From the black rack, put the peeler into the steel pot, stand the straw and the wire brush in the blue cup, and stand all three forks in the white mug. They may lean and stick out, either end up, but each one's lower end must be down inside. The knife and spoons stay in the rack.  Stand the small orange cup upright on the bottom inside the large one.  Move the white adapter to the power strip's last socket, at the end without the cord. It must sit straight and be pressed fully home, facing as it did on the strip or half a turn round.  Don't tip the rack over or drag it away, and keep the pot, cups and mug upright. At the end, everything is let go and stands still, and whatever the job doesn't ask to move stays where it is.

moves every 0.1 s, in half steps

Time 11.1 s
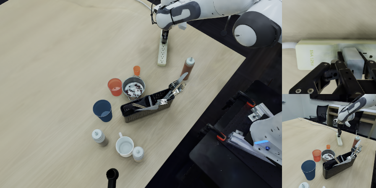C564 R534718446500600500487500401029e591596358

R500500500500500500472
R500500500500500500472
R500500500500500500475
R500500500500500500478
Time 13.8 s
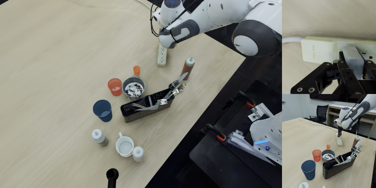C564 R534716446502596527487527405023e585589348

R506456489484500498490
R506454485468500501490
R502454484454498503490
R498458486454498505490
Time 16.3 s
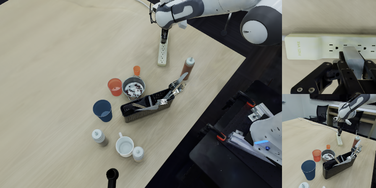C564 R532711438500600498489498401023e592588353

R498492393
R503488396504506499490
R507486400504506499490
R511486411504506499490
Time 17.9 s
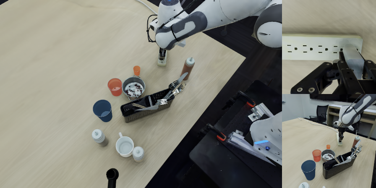C564 R528714413500600498489498401023e591578343

R510490488506506499490
R510490488504506499490
R510488488504506499490
R510490488504504499490
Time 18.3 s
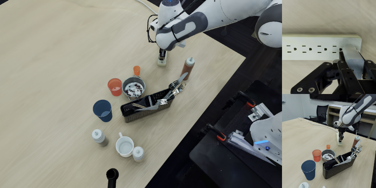C564 R528713412500600498488498401023e591577343

R513492490
R512496496
R510498500
R505502505
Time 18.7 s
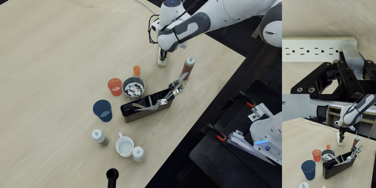C564 R530712411500600499487499401023e592575341

R501502506
R499504504
R496504503
R496504503
R496504503
R496504503
R496504503
R497504505
R497504505
R497504505
R497504505
R497502505
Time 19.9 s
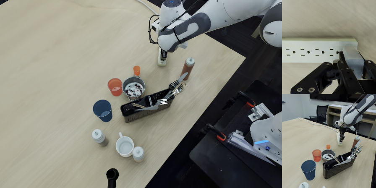C564 R530712411500600500487500401023e592575341

R497502505
R498500502
hold
hold
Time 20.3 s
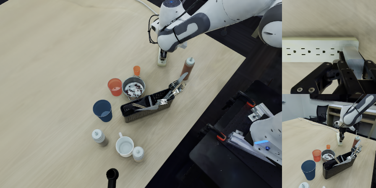C564 R530713411500600500487500401023e591576342

hold
R500504500
R498510500
R498514500
R498516500
R496518501
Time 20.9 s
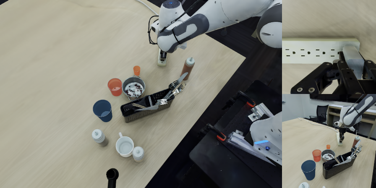C564 R530714411501600500487500401023e591576342

R496518501
R496518501
R496520503
R496520501
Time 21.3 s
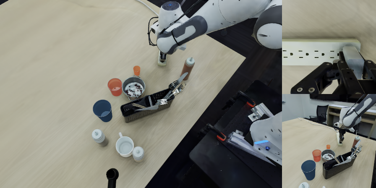C564 R530716411501600500487500401023e590578342

R496520501
R496524501
R496530501
R496534501
R496538501
R496542503
R496546503
R496550503
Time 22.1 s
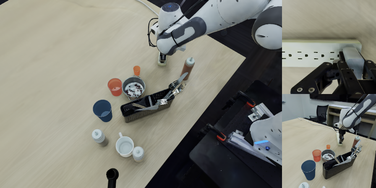C564 R530718411501600500487500401023e590578343

R496546503
R496552503
R496556503
R500500500500500500490
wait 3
R502496500
R502490498
R502490498
R502490498
R502490498
R502490498
R502490498
R502490498
R502490498
R502492498
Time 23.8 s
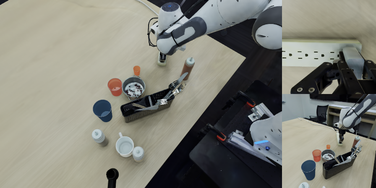C564 R530717412501600500487501401023e590578343

R503494495
R503496495
R505498495
R505500495
R505500495
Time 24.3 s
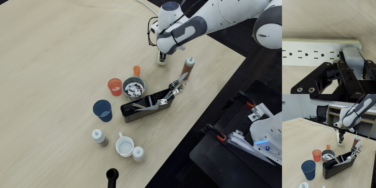C564 R529716412501600501487501401023e590578343

R505502495
R503500495
R501500496
R499500496
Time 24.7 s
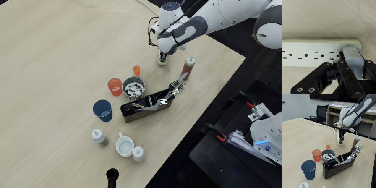C564 R530716412501600500487500401023e590578343

R499500496
R497500496
R497504496
R498506498
R500506500500500500516
R500506500500500500516
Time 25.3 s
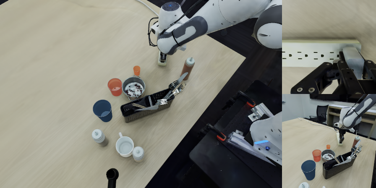C564 R530717411501600500487500401027e590578343

R500506502500500500516
R500506502500500500508
R500506502
R500506502
R500506502
R500506502
R500506502
R498506502
R498506502
R502470500
R508432497
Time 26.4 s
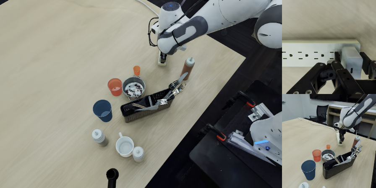C564 R530716411501600500487500401039e591577342

R508410499
R510394497
R484408488
R459430480
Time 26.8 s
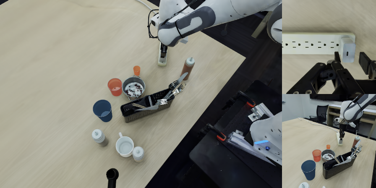C564 R529704411500600500488500401039e594572340

R433450474
R440470479
R428484478500498498483
R422496479500498498483
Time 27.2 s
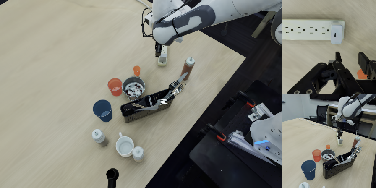C564 R521698407500600499489499401031e593571337

R412502479502498500487
R403508476
R405512476
R414512479
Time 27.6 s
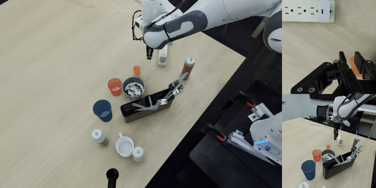C564 R509698402500600499490499401023e589574336

R425510487
R445508496
R453508499500500498500
R459508498
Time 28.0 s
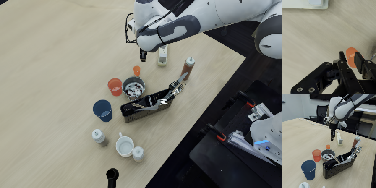C564 R502699399500600499490499401023e586577336

R461508496
R463508493
R465508493
R465508493
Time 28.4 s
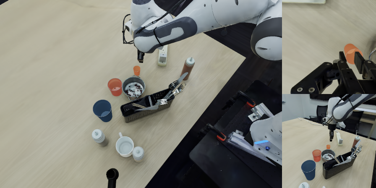C564 R500700398500600498490498401023e585579336

R465506493
R467506493
R473506496
R477504497
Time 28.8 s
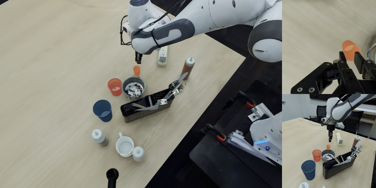C564 R497701397500600498490498401023e583580336

R482504501
R484502500
R484502500
R484502500
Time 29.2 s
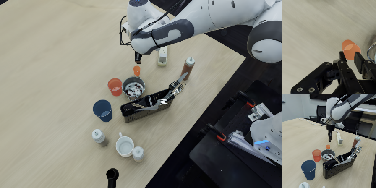C564 R496701397500600498490498401023e583581336

R486502502
R492502503
R497502505
R501500506
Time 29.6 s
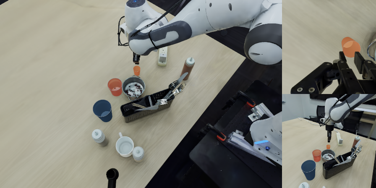C564 R494701397500600499490499401023e582582336

R503500504
hold
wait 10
R496528501
R490558501500498500500
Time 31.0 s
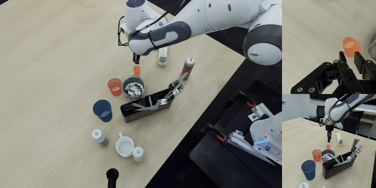C564 R495702397501600499490499401023e581583336

R486572504
R486584504
R487584506
R487560506503498506500
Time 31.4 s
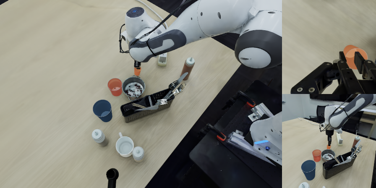C564 R496713396503600498490499401023e579588337

R485534506503498506500
R481514507503498506500
R481502507503498506500
R481500507503498506500
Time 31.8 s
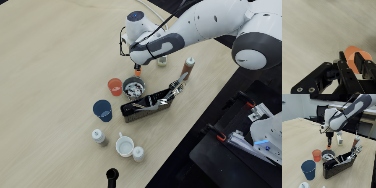C564 R496716396503600499490499400023e578589338

R483502507503498506500
R487504506501500504478
R490504503501500504478
R494504503500500502481
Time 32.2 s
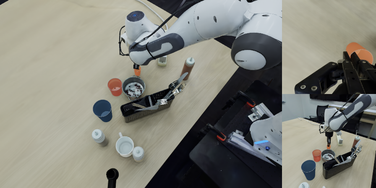C564 R494716397501600500490500400008e577590338

R498504500498500502491
R500506500498500500493
R502506500498500500494
R502506502498500500494
R502506502
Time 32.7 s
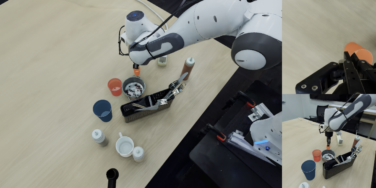C564 R494715397500600500490500400007e577590338

R502506502
R502506500
R502506500
R508464497
R511422494
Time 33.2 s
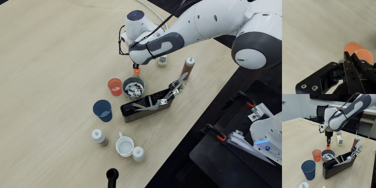C564 R493715397500600500490500401007e578589338

R497388478
R484358460
R466356432
R451368414
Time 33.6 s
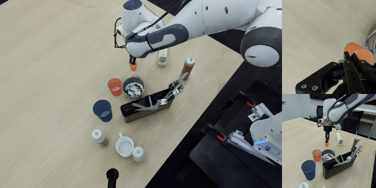C564 R488700394498600499491499400007e580584335

R448400407
R450428408501502494494
R458448419501502494494
R457464428501504494494
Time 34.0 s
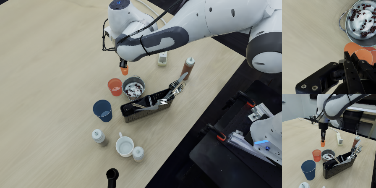C564 R478691381497600499492499400006e579581330

R458474438501504494494
R459484445501504494494
R463490455503504493494
R475492469503504493494
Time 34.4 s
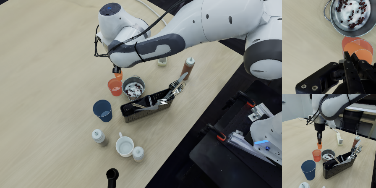C564 R472690373498600499492499400006e576583327

R480494475503502493494
R485492478501502494494
R489492477501502494494
R489492477501504494494
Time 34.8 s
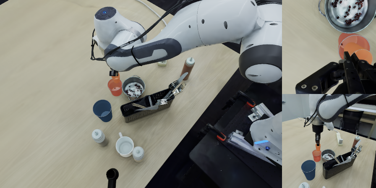C564 R469691371498600499492499400006e574586327

R490490477501504496494
R490490477503502495494
R490490477503502495494
R491488479503502495494
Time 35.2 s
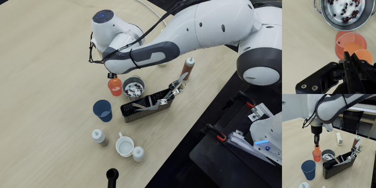C564 R467692368498600499492499400006e573587326

R495488482501502496494
R498486488501504496494
R503484491501504494494
R503484491501504494494
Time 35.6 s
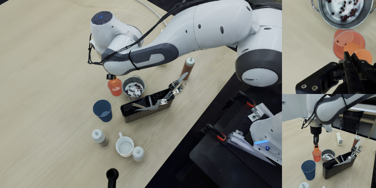C564 R466693367498600499492499400006e573588326

R505484491501502494494
R505484491
R503486493
R503488495
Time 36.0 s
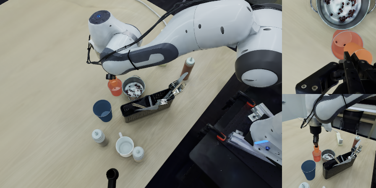C564 R466691366500600499491499400006e573588326

R504494497
R504496501
R505498503
R505498503
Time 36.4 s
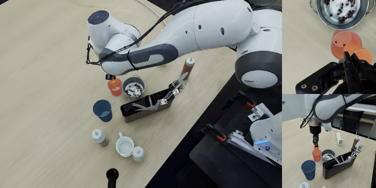C564 R466691366501600499491499400006e572588325

hold
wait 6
R500528500
R498560500
R496582501
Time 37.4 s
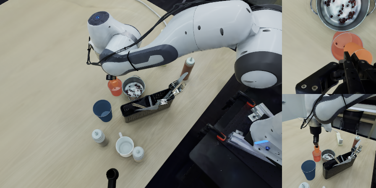C564 R467693366502600499491499400006e572589325

R490604501
R482614503503500506494
R480606503503500506494
R484590502503500506494
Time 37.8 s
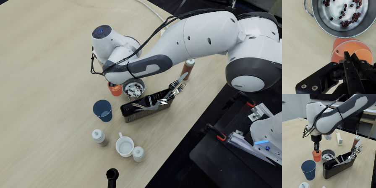C564 R468707366503600499491499400006e569595326

R488572504
R487546506
R485526506
R485514506
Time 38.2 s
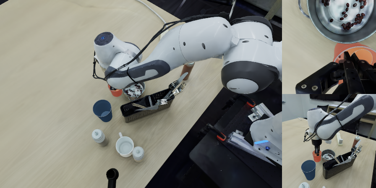C564 R468713366503600499491500400006e568598326

R485510506
R485510506501502506514
R485510506501502506508
R489512506501502504507
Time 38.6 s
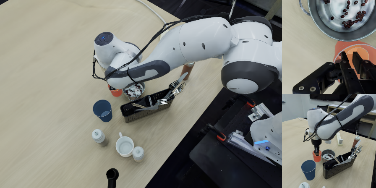C564 R467713366501600500491500400016e568598326

R492512503
R494510503
R494504503
R496500503
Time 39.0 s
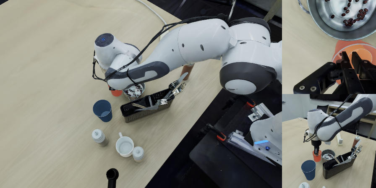C564 R466715366500600500490500400014e568599327

hold
hold
hold
hold
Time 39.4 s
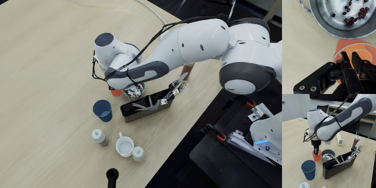C564 R466714367500600500490500401014e568599327

hold
R507474495
R513450492
R513426492
R517408491
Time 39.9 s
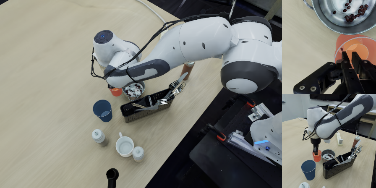C564 R464710367499600501490501401014e568597326

R531396463505488491500
R545394435510478486500
R553408411513472482523
R559422398513472482523
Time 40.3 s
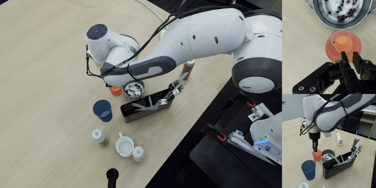C564 R465696361502600505499505400022e571589322

R562436404513474482519
R567444411514476484511
R570448417516476483500
R569452421516478483500
